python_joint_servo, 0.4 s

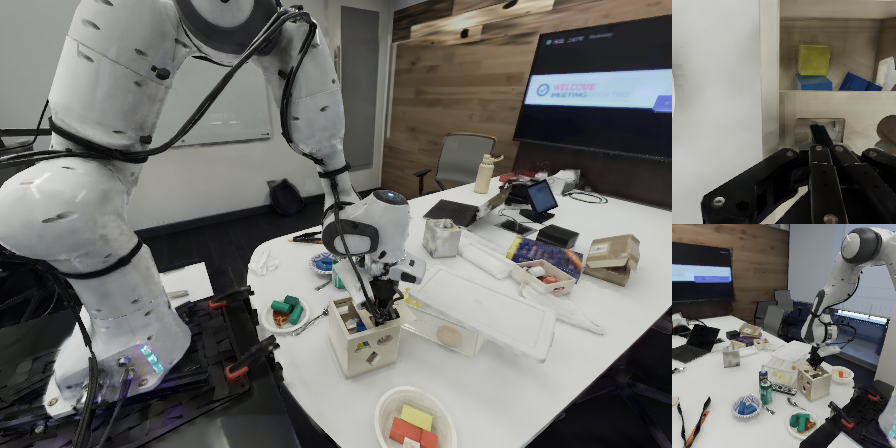R joints -7 32 -7 -134 20 166 -21, 482 -135 121, 2 2 -100, 20 98 2, 0. Camera 126 -511 649, 46 77 -44, 86 -52 0
arm.servo_j([-0.116, 0.561, -0.119, -2.340, 0.345, 2.901, -0.371])
arm.gripper.move(0.000)

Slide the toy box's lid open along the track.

arm.servo_j([-0.010, 0.420, -0.217, -2.432, 0.292, 2.831, -0.305])
